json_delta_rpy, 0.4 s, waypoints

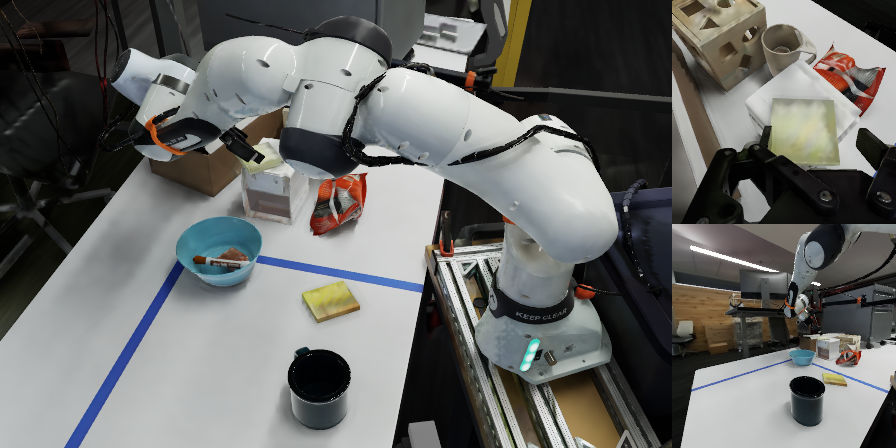R 498 423 178, 24 -62 -74, -93 -37 1, 89. Camera -671 390 987, 74 -9 -66, -12 -99 0

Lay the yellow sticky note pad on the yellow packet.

{"arm": {"position": {"x": 12.6, "y": -17.0, "z": -25.5}, "rotation": {"roll": -0.1, "pitch": -0.4, "yaw": -0.3}}}
